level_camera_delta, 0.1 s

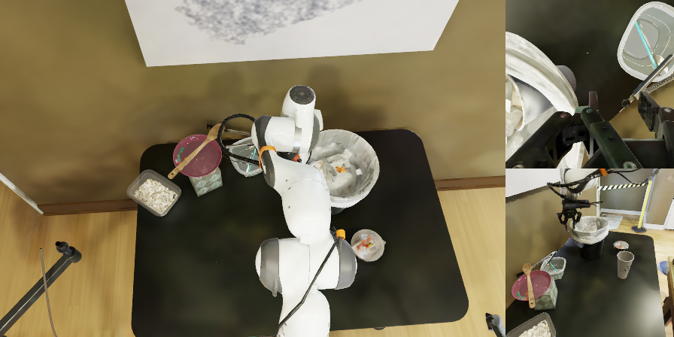R 110 1286 754, -5 99 11, -75 -11 66, 45. Camera 1602, 0 89 46, 100 0 0

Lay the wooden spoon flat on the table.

R466502504502502500499
